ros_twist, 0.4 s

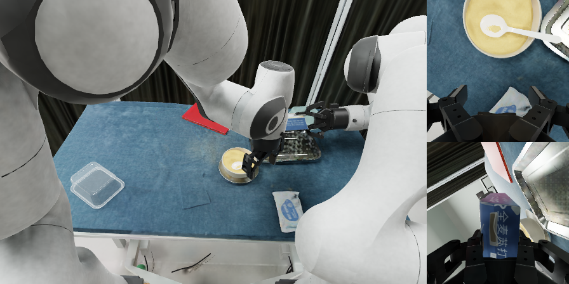R 549 -308 123, 2 99 -13, -50 -10 -86, 36. L 338 -149 110, -4 -6 -100, 63 -78 2, 85. Camera -129 4 686, 71 -1 -71, 1 -100 2

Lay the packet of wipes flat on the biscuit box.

right_twist: {linear: {x: 0.004, y: -0.047, z: -0.015}, angular: {x: -0.07, y: -0.47, z: 0.16}}
right_gripper: {position: 0.000}
left_twist: {linear: {x: -0.067, y: -0.079, z: -0.059}, angular: {x: 0.03, y: -0.03, z: -0.30}}
left_gripper: {position: 0.085}
